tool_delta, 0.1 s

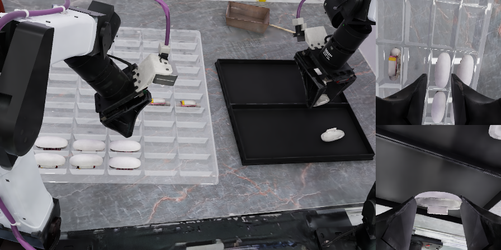R 404 640 642, -11 99 6, 89 7 45, 58. L -17 631 504, 60 80 3, 19 -11 -98, 32. Camera 713, 12 77 63, 99 -16 0

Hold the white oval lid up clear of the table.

R505460490516516486489 L526493492494521477502
